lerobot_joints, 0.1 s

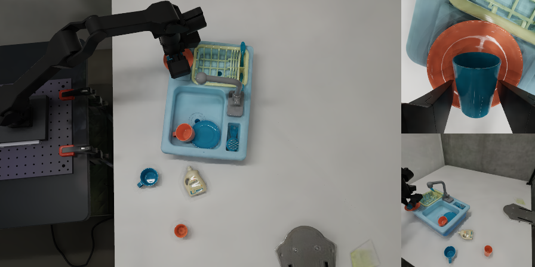R joints 20 149 127 -67 0 6, 469 169 128, 2 0 -100, 23 -97 0, 44. Camera 519 -348 1207, 1 24 -97, 100 -8 -1
{"j1.pos": 19.9, "j2.pos": 149.5, "j3.pos": 127.1, "j4.pos": -66.9, "j5.pos": 0.2, "j6.pos": 6.4, "grip.pos": 51}

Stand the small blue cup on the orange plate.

{"j1.pos": 19.8, "j2.pos": 151.9, "j3.pos": 131.7, "j4.pos": -70.7, "j5.pos": 0.0, "j6.pos": 6.4, "grip.pos": 44}
